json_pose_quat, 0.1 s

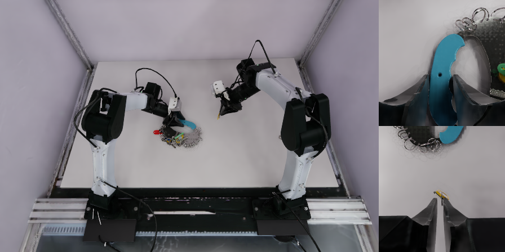R 366 -112 124, -11 72 -69, 98 19 4, 3. L 382 58 19, -12 -90 -41, -99 13 -1, 28. Camera -115 -1 853, 49 3 -87, 0 -100 -3
{"right": {"position": [0.366, -0.112, 0.124], "rotation": [0.293, -0.580, -0.712, -0.266], "gripper": 0.003}, "left": {"position": [0.382, 0.058, 0.019], "rotation": [0.404, 0.551, -0.635, 0.360], "gripper": 0.028}}

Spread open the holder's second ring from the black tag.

{"right": {"position": [0.349, -0.107, 0.122], "rotation": [0.347, -0.548, -0.714, -0.265], "gripper": 0.000}, "left": {"position": [0.396, 0.068, 0.021], "rotation": [0.410, 0.522, -0.654, 0.364], "gripper": 0.013}}
